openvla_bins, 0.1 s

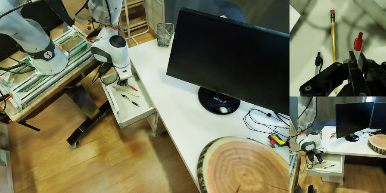R -120 -83 975, 0 45 89, 42 -81 41, 11. Camera 733, -1 -45 -89

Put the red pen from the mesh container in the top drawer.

128 129 129 128 128 128 0
